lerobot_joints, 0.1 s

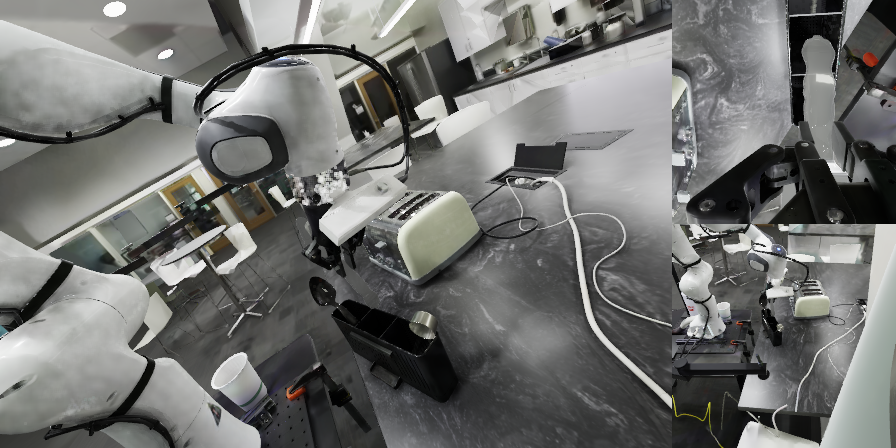R joints -1 -16 -3 -151 22 123 -126, 365 47 239, -14 34 -93, -95 -30 4, 22. Camera 326 -429 473, 13 94 -30, 84 -27 -48
{"j1.pos": -0.6, "j2.pos": -16.0, "j3.pos": -3.1, "j4.pos": -150.7, "j5.pos": 22.0, "j6.pos": 122.8, "j7.pos": -126.0, "grip.pos": 25}

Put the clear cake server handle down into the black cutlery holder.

{"j1.pos": 0.6, "j2.pos": -16.1, "j3.pos": -5.0, "j4.pos": -152.2, "j5.pos": 26.6, "j6.pos": 120.8, "j7.pos": -132.7, "grip.pos": 0}
